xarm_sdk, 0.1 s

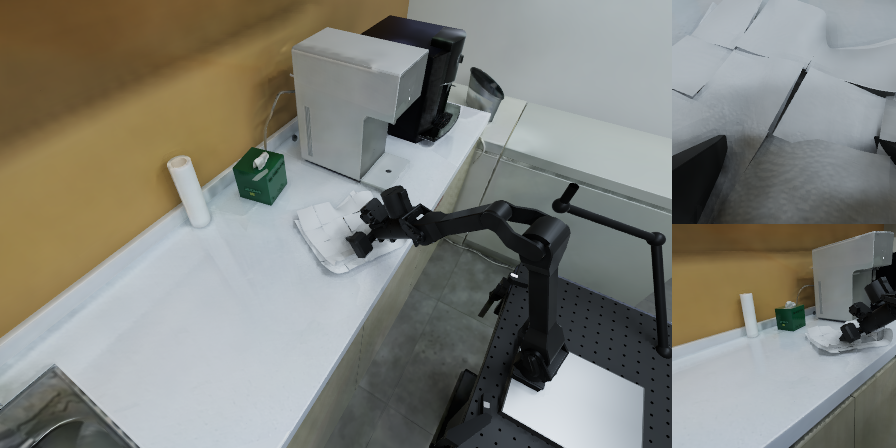R 512 -114 22, 80 -8 -60, -10 -100 0, 86. Camera 217 469 760, 36 -57 -74, -84 -54 0
arm.set_servo_cartesian([511.9, -114.2, 21.9, 179.9, -53.2, -5.6])
arm.set_gripper_position(850)

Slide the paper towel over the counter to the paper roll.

arm.set_servo_cartesian([510.6, -96.7, 17.9, 180.7, -52.4, -4.7])
